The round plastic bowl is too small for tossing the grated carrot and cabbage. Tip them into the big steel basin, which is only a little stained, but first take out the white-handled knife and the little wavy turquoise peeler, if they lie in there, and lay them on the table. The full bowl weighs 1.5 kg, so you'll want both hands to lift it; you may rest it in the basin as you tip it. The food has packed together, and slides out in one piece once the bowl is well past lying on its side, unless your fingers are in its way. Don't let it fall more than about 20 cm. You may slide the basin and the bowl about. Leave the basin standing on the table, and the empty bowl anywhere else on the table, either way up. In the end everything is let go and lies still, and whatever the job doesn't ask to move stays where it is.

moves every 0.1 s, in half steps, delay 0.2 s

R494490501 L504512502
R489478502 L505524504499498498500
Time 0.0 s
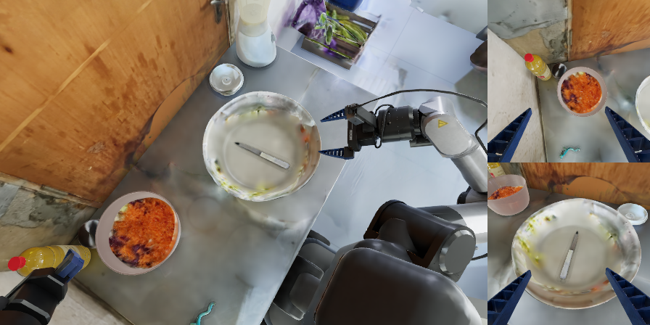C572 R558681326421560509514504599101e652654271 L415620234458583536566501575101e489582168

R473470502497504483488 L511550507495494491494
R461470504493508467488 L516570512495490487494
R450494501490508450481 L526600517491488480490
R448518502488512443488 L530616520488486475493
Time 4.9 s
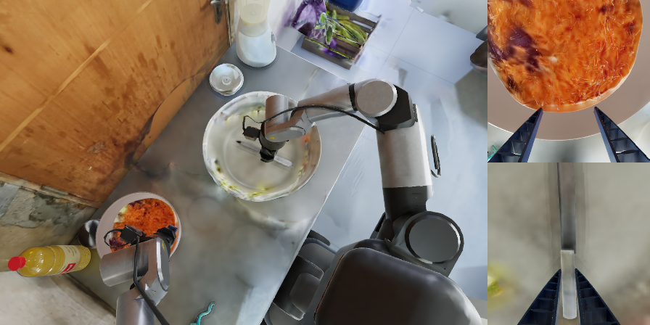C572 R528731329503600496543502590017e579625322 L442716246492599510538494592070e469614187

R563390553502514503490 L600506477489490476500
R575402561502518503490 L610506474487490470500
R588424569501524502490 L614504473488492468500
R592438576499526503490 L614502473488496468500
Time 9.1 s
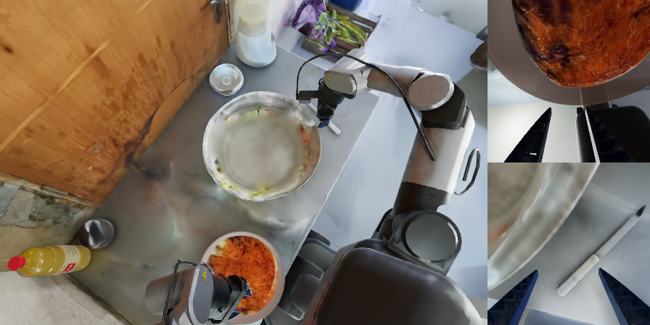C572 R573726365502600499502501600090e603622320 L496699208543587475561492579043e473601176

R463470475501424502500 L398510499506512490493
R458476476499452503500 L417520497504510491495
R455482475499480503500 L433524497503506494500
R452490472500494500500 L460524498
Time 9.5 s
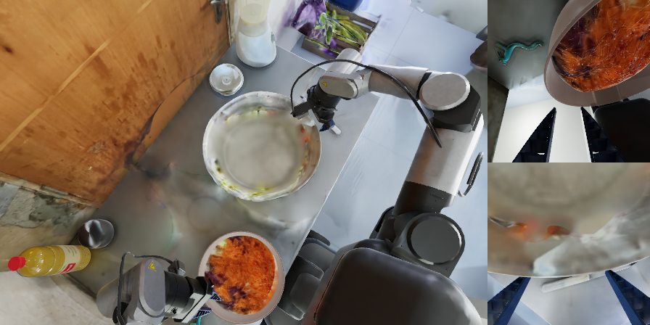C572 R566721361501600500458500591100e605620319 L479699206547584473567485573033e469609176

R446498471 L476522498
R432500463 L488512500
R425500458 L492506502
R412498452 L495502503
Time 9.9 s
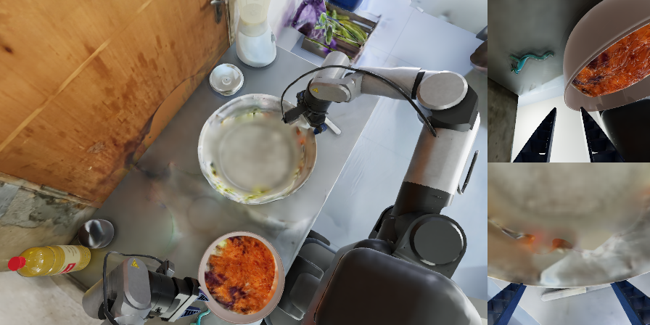C572 R555720355501600500454500589100e600619320 L472704205549583473568483571032e467615179

R405500448499496503500 L495502503
R400500447 L495502503
R400500447 L495500503e504492507
R400498447 L497500502e504492507
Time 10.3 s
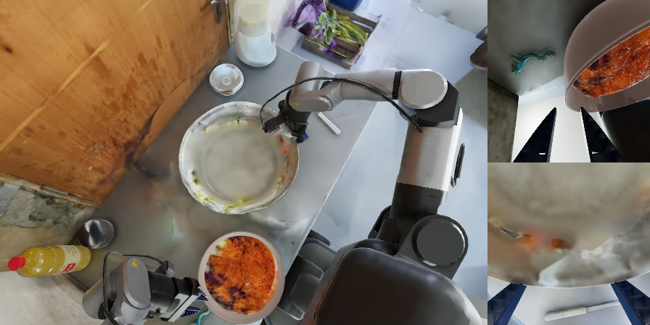C572 R539720347500600500454500589100e591619322 L472704205549583473568483571032e467615179

R403498448 L497498502
R413498453
R420500458
R436500465
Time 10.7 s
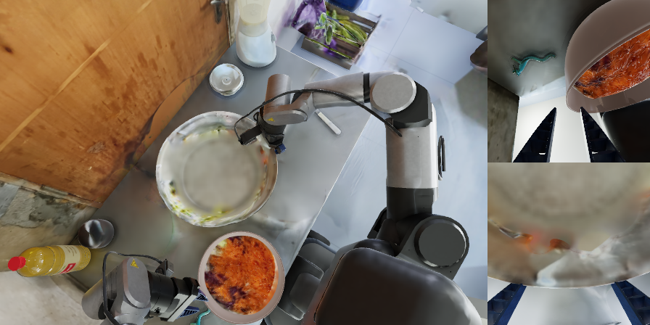C572 R518719335500600500453500588100e575620321 L472704206549583473568483571032e467614180

R448500470
R466500481
R476500486
R490500494
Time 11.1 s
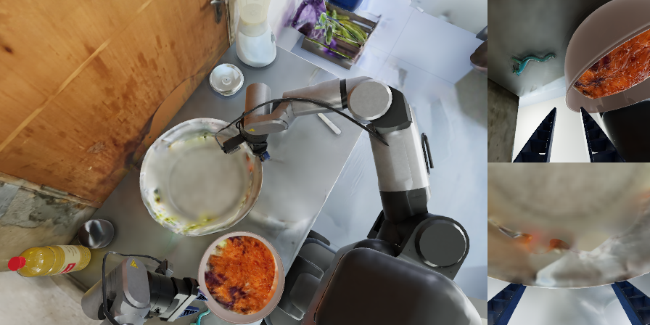C572 R507720330500600500452500588100e566621319 L471704206549583473568483571032e467614180

R496498498
hold
hold
hold
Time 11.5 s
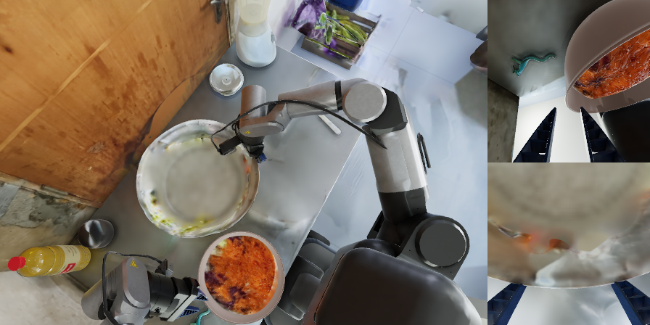C572 R506719329500600500452500588100e564621318 L472704206549583473568483571032e467614180

hold
R504490502
R509480504
R513458506
R513444506
R524432493497490518495
R539430475494480534495
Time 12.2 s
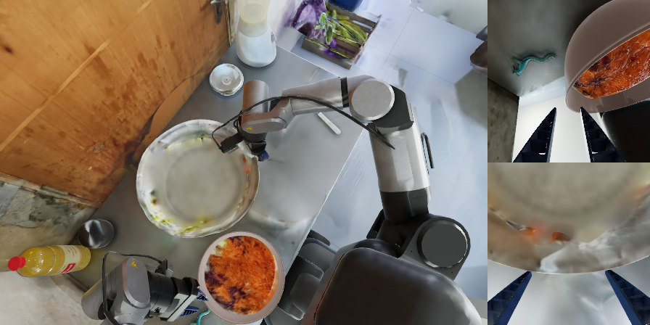C572 R508714330500600500453500588100e569619319 L472704206549583473568483571032e467614180

R545428467494476550492
R540426461496474560494
R530438464497480567491
R519450466498486568494
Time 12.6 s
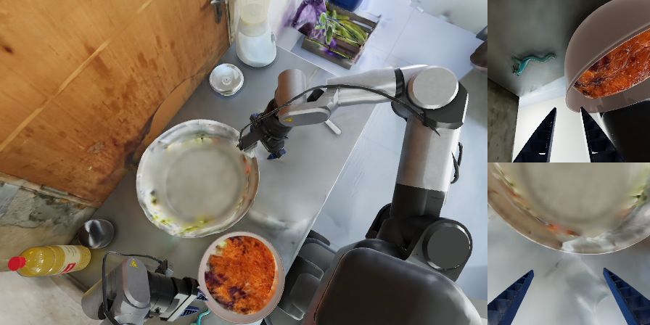C572 R514700325474596494441489580092e594614319 L472704206549583473568483571032e467614180

R510468469500494567491
R504480470500500567494
R495492471499506565491
R487496473496512565494
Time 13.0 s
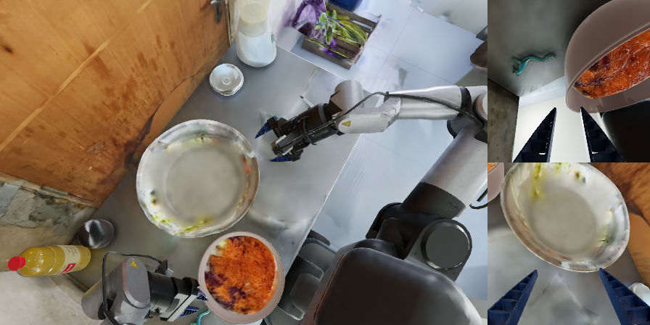C572 R515688317426567490449454573080e627623309 L472704206549583473568483571032e467614180

R471502470493522564491
R455500466489528569494
R442506455484536565491e507736404
R434510453477542560494
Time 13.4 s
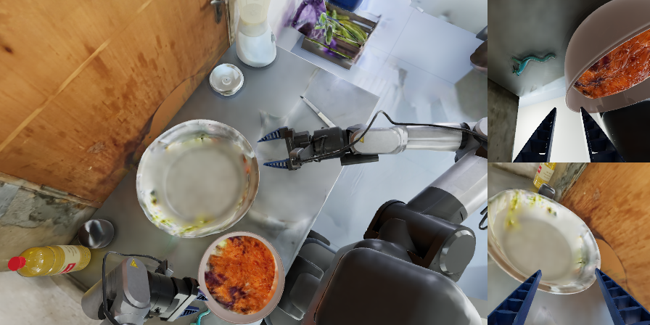C572 R511688314404528502483438577070e637648296 L472704206549583473568483571032e467614180

R428522452469546543491
R423530455461552532494
R416536442454544508491e380602488
R409542435445538493494e353586502
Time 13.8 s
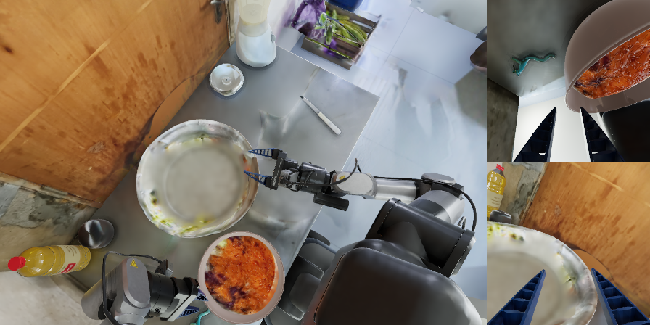C572 R500692308405501530526451583061e631683279 L472704206549583473568483571032e467614180

R408538424443518473491e340566519
R407534415441500465494
R423516427453480463491
R433510432460468463494
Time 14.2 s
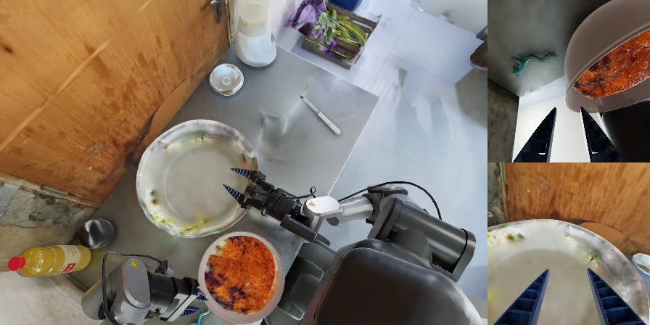C572 R484703297416529546542479588050e605699278 L472704206549583473568483571032e467614180

R449502444470458464491
R457502446477450465494
R469500451485446470491
R475498450488442475494
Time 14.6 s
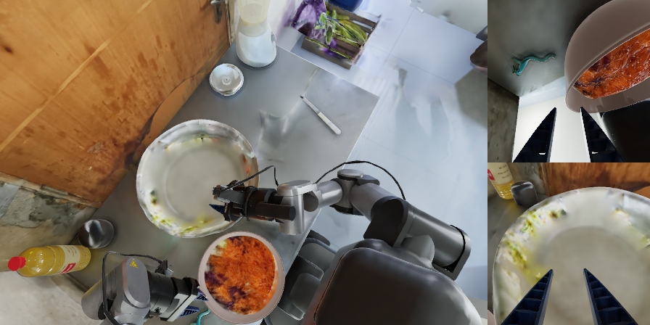C572 R473709281422562511513498599039e581696289 L472704206549583473568483571032e467614180

R485496446490438478500
R490492446493436481500
R499490443498436485500
R503488438499436487500
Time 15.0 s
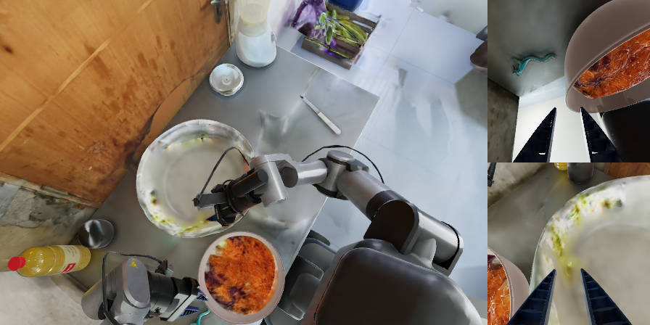C572 R470709268439575473469509594033e567686299 L472704206549583473568483571032e467614180

R511488436500440488500
R512484437501444490500
R516484447502454492500
R513484455501462495500e458460499
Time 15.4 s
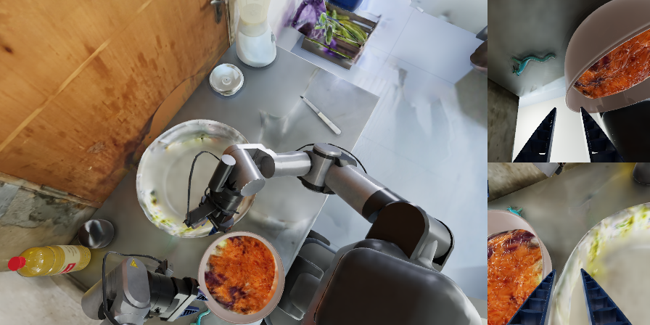C572 R472707256464579450432514571033e554677300 L472704206549583473568483571032e467614180

R511490468501472497500e472466504
R507496484502482496500
R505500493501492497500
R502502496
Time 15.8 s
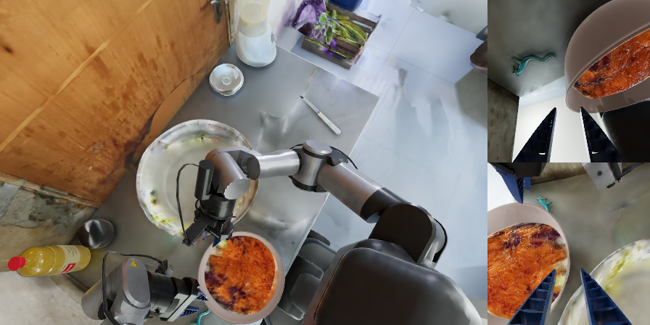C572 R474704248480580443417517553033e547671300 L472704206549583473568483571032e467614180

R502504496
R502504496
R502504496
R502504496
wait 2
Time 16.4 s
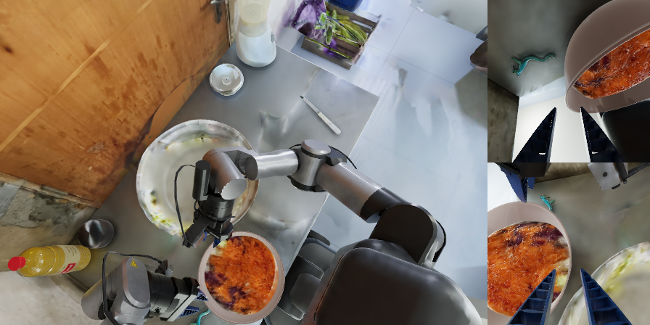C572 R474704247482580443416517551033e545670299 L472704206549583473568483571032e467614180

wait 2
R497516490 L508516493
R492532479 L516532488
R491548468 L526546481
R489552465 L531552478
R494546469 L527544480
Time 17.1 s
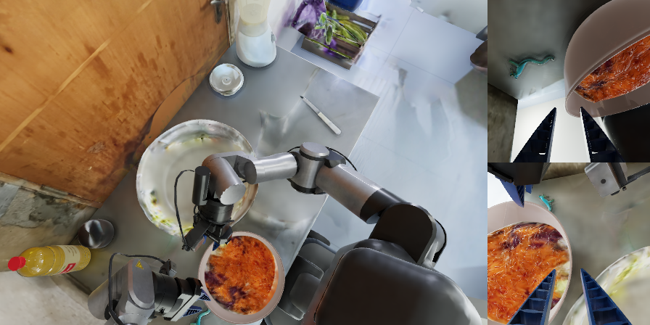C572 R473708244482580443416517551033e545672298 L474708205548584474568483571032e467615179

R495534475 L521534484
R496522486 L512520489
R498512492 L508512491
R499506498502500499467 L504506495500500500468
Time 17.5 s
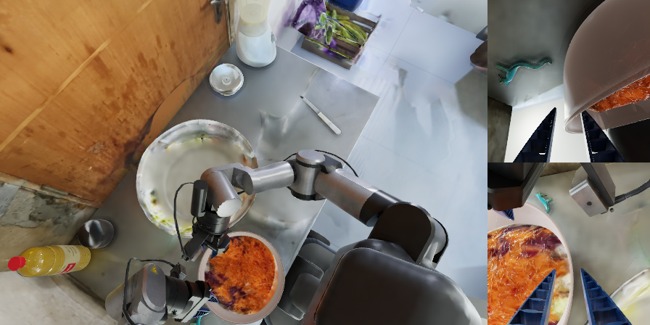C572 R472716239482580443416517551033e545675294 L478716202548583473568483571032e466617178

R500502500502500499467 L501504495500500500468
R500500500500500500481 L500502496500498500481
R502498499500500500495
R502498499500500500494
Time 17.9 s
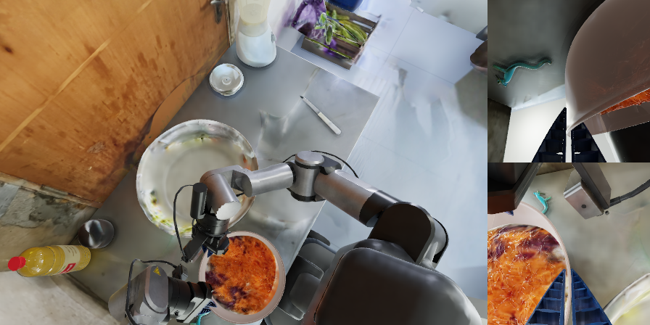C572 R471717238482581444416517551006e544675293 L479717201548583473569483571004e466617178

R502498499500500500494
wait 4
R502490499 L499492498
R502482499 L499484498
R500462504 L497462502
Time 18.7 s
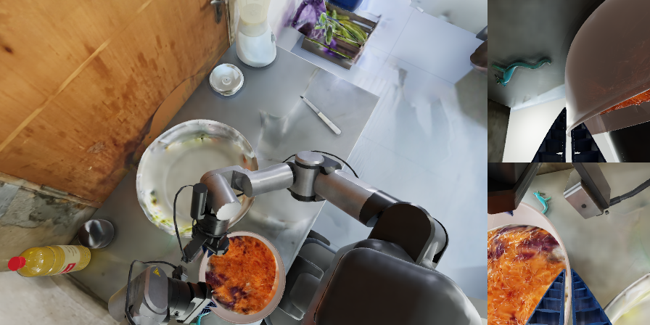C572 R471717238482581444416517551006e544675293 L479717201549583474568483571004e466616177

R500446507 L492446507500502500496
R495422524503504505493 L485428522503506505496
R492408537503508510493 L479416535506508510496
R490404547508510518493 L476420546510510517496
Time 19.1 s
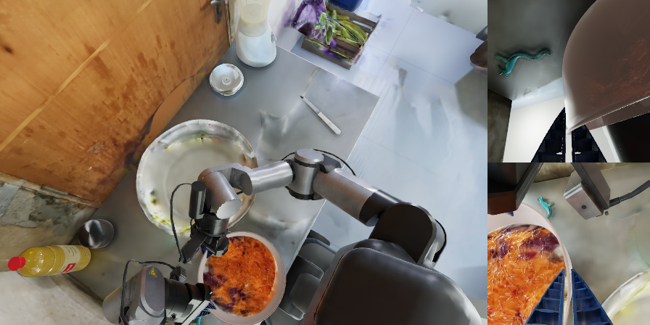C572 R471709238481581444416517552008e543672295 L479709202548583473569483571005e467613176

R491412549511510524493 L474432547513510523496
R496436537510506517493e517466537 L482454536511508519496
R498458524507504512493e513470530 L486470524507506512496
R500482512503502505493 L493486511503502505496
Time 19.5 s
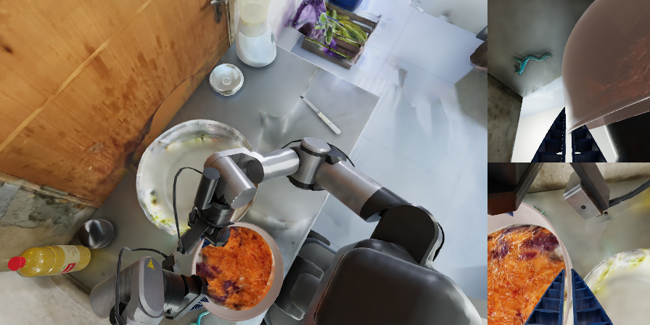C572 R470693247469581450418504558008e544666300 L475696209537589475575487565005e471604177

R500492504 L496492505
R500496500 L497496502
R501496502 L497496502
R501496502 L497496502
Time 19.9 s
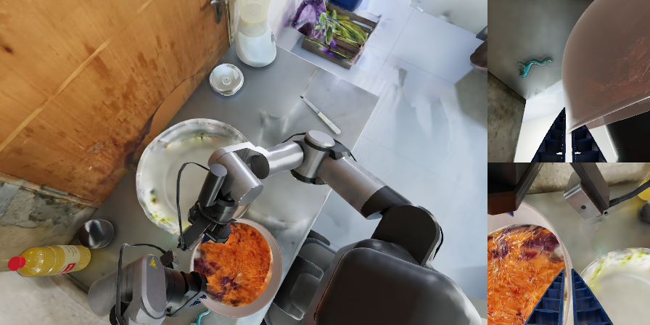C572 R469690249465580452419500559008e545663304 L474693212534591476576488564005e473601176

R501496502 L498496501
R501496502 L498496501
R501496502 L497496502
R500478500501500502493 L497480502502500503496
R500462500502500503493 L497464502
R502424508508502514493 L495434507508502514496
R505396513513504523493 L493416516513504523496
R504388528517508529493e513434534 L484414532519510528496
R503398537521510532493e522436538 L478426543521512532496
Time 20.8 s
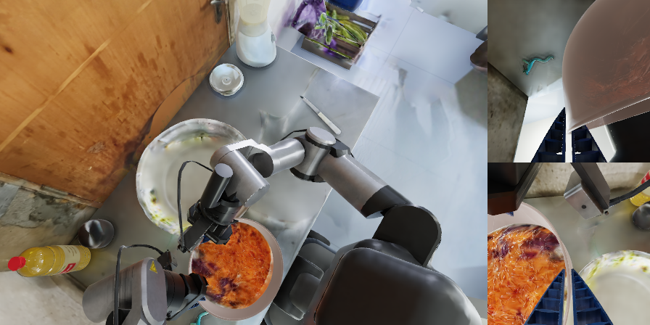C572 R470680249461580455420494560008e545659305 L474685212528593479577491563005e476596174

R501408550521514532493 L473436557521514532496e548452495
R498414557521516532493 L468440565522516531496e545460506
R498422564521518529493 L462446575521518529496
R497428567521518529493e537452527 L460450579522520526496
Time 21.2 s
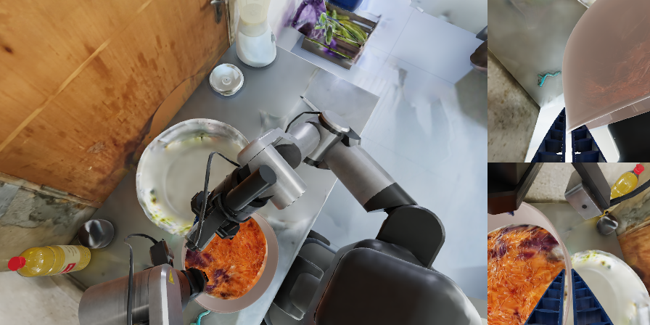C572 R470662257442575469429471564008e549648311 L469672221507599490583500555005e483587170

R494436570522520526493e541456527 L458458587522520526496
R493442571522520526493 L455462591524520525495
R492450570523520524493 L455468591523520524496
R492454570523522524493 L456472592525520523496
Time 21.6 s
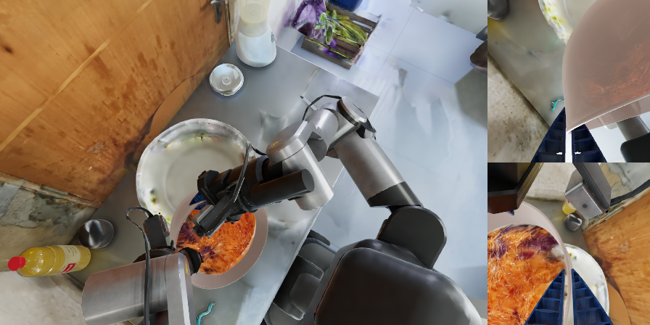C572 R469648272424565491447447566008e556640316 L460663239487599507590509543005e488584174

R491460568525522523493 L457478594524522521496
R489464564524520521493e525476511 L456482592524522518496
R488470563524520521494e521478509 L456488595526520517496
R486472559525520520494 L456492595526520517497
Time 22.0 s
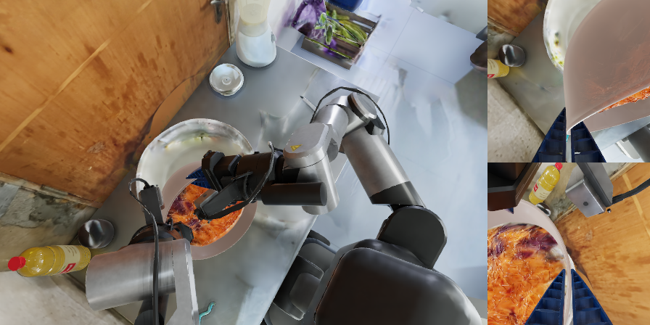C572 R468642284417555511463432564007e559638318 L453659254476594523593516532004e488585178

R484480553527518519494 L456500592526520517497e469534518
R483484551527518519494 L458504591528520516497e465540516
R482494549529518518494 L460512590529520513497
R480498546529518518494 L460516590529520513497
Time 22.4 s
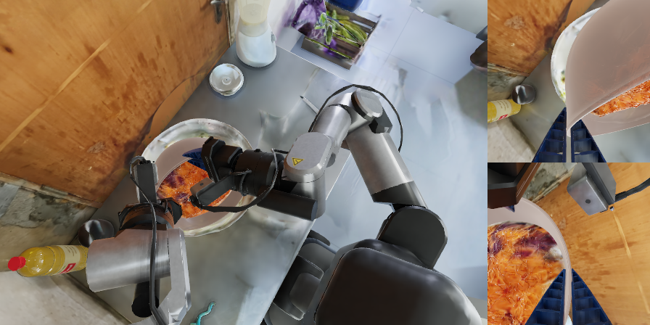C572 R465640297415541532481418554006e561637319 L443659273470585544595523522004e484590182

R481506539531518517494 L461520585529518513497
R479508535531516514494e482516492 L462522582530518512497
R478514526531514514495e480518489 L465526576532518511497
R480514521534514515495 L468526572534516510497
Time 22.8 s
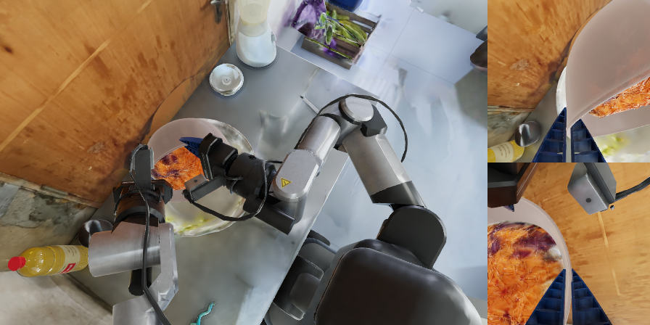C572 R462642307417524551496407538006e559641318 L435663290470571564595528514004e477600186

R483518510536512514494 L472528560536512509497
R483522503535510512494 L477530552536512509497
R489524488537506511495 L485530534536508509497e486544512
R494524478538502513495 L490526522537506508497
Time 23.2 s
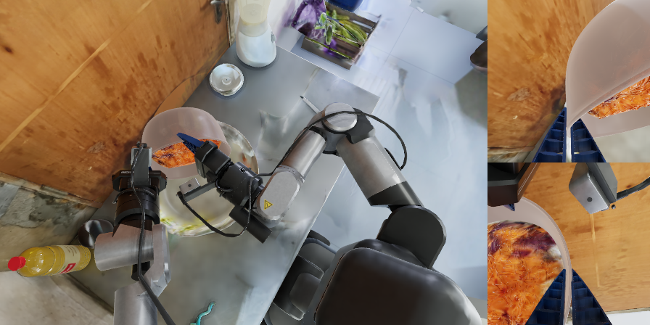C572 R459648312422504563506401515006e555647315 L429669303473551581594533511004e471612188

R499524466538498513495e491560477 L497522506537504511497
R502524460538498510495e498564476 L502520499539500507496
R505520460533498509495 L502516496534498506496
R505516465531498510495 L503508498531500505496
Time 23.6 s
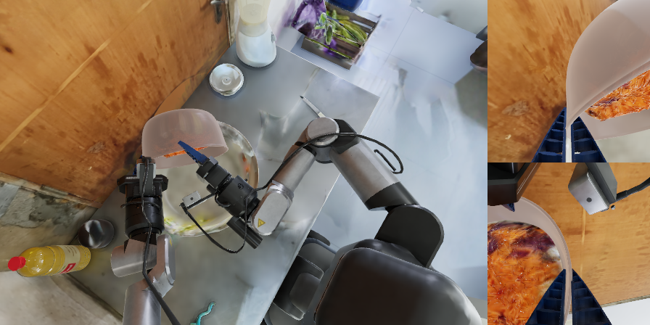C572 R459655308425480563514402485006e552657311 L427676306473524593591537517005e467624188

R504504470527498510495 L503496501528500505496
R501502474520496507495e511540487 L500492500525500504495
R501498481515498505495e516540488 L499488503518500503495
R501498486510498506495 L499488503513498502495
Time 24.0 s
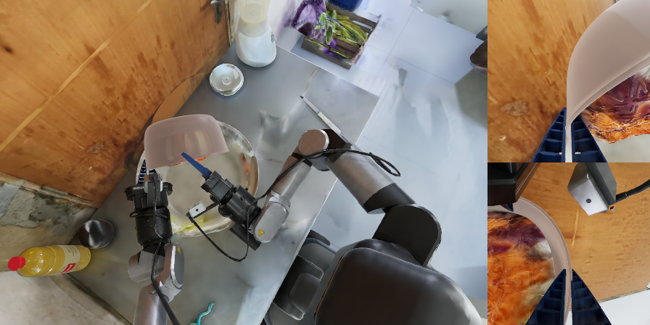C572 R460659303426466558517407468005e552664307 L427679305473506596590537523005e465637185

R499496491505498504495 L498488504507498500495
R498500492
R498498492 L499494503
R498496492 L501496502
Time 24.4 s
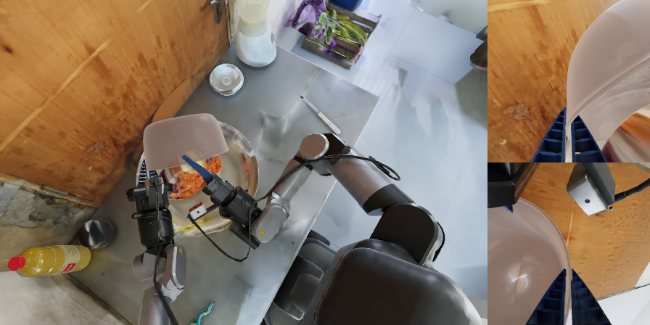C572 R460659302426462556519409465006e553668306 L427678305472501596590537525005e464643183

R499494494
R499494494
R499496494
R499496494
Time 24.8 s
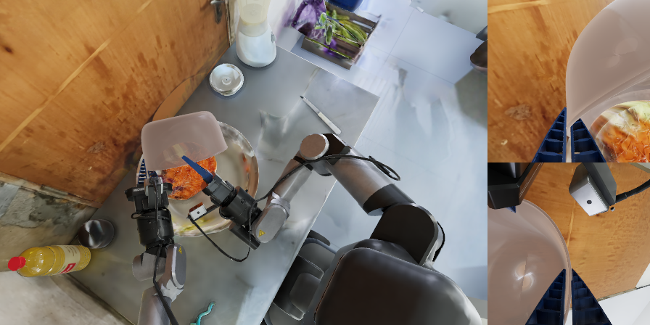C572 R460659302426463556519408465006e553668306 L427678305472501596589536526004e464643183

R494486497 L498490504
R491478501498496501495 L494482506499500498497
R482452508496496500495 L486456508495498499497
R476432514495494499495e508484514 L478436510495496499497
R470408515490492499495e507476517 L473410509491496501497
R471400517486492499495 L471402505486494499497
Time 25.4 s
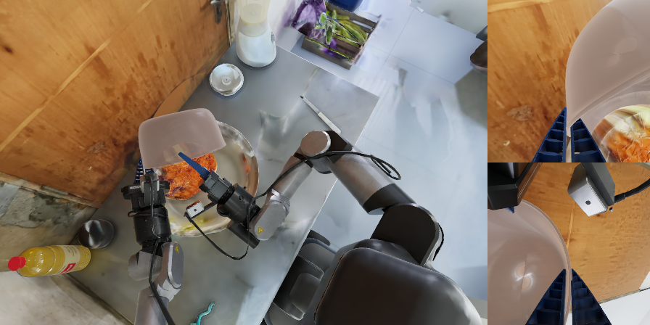C572 R457654303425465556519407467006e553665308 L425674306471504596590535526004e464639183

R469386511481492499495 L471388498482494497497
R470382508479492496495 L474386492481494495497
R473392502480494498495 L479394487482494497497
R479404500480494498495e474462494 L483406487483496498497
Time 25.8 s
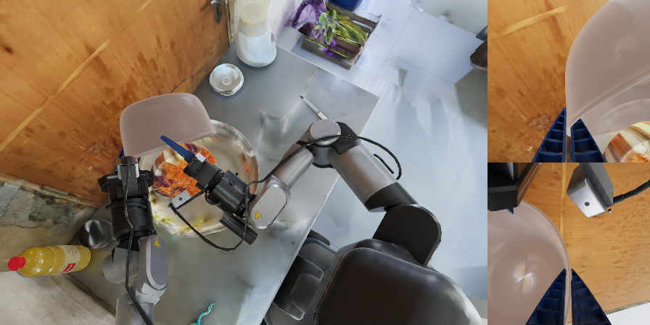C572 R451636307421475556516403480005e552658311 L419657306468518593590535525004e466622183

R486434499486496499495e482478492 L489436488487498498497
R492454498491496501495 L493454492493498500497
R495482496 L497480495
R499490498 L498488501
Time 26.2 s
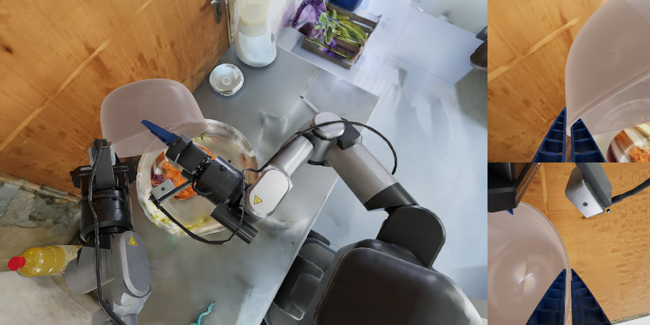C572 R447620307419484556514401493005e548650311 L416642303466530589591535523004e471609183

L498496501
L498496501
hold
hold
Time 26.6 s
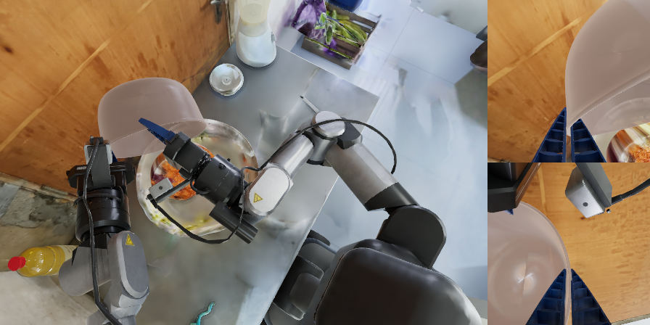C572 R447619307419484556514401493005e547649310 L416641303465530589591535523004e471607183

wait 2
R496498486497498499495 L496498486497498499497
R493500476495496499495 L495500471495496499497
R491500457483492494495 L497500439484492496497
R489500444473488490495 L500502417474490492497
R497496435465482488495 L513496395465484488497
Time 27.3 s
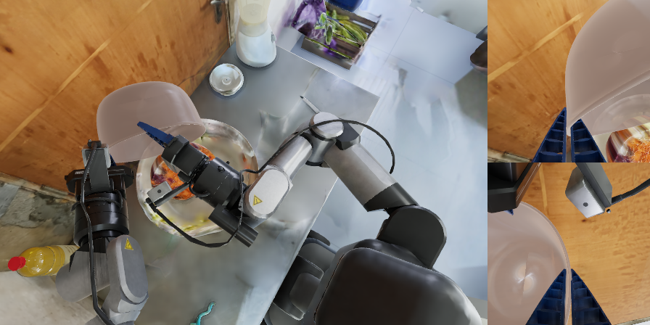C572 R446620304417488555512401497005e546648309 L416642299464535587591534524004e473604181

R505500432460478484495 L525500384460480484497
R513502435457476481495 L540498385458478483497
R517506437457476478495 L548502387458478480497
R522514441458476476495 L557506395459478477497
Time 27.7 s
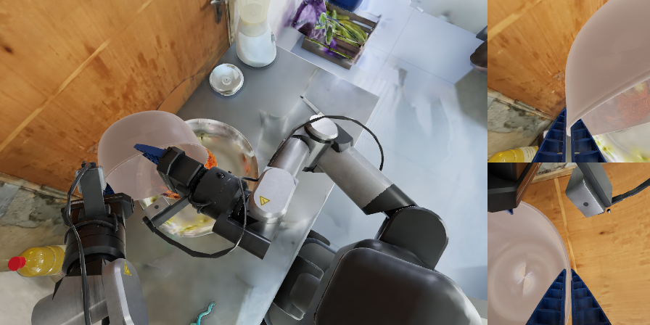C572 R446622291410515542496404528005e540645305 L421645274460564566592529528004e483588175

R525524444458476476495 L562512399458476476497
R526534446459476473495 L567520404462476474497
R524542445460474470495e512482514 L568526405462476471497e511494498
R525554444462474466495e518480519 L572534410463476468497e497502502
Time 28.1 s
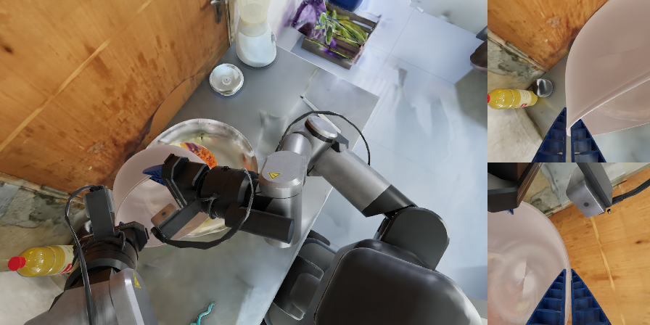C572 R450627280410539521475417549005e539643304 L432648254464584541591522535004e492581173

R527556447465476467495 L575538417467478466497
R527572443466476464495 L576548419467478463497
R526582441467476463495e507514505 L577556418466476462497
R528596437470476460495e511516507 L578568420468476461497
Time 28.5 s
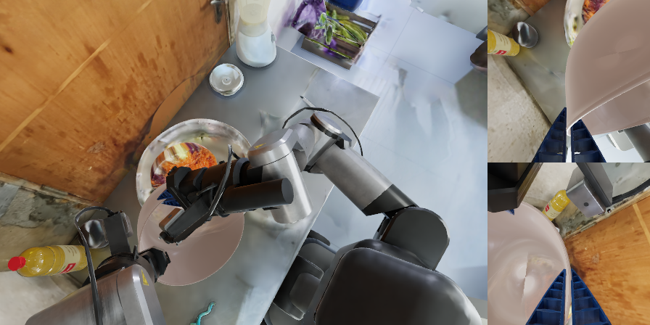C572 R456639268421561492448441562005e540642306 L447655235482598512588511547004e492581174

R530606436471476459495 L578576423472476460497
R531620434473476458495 L577590425474478459497e456534496
R533630433474476459495 L575596426475478457497e446544494
R532642435476478458495e499554482 L570610434478480457497
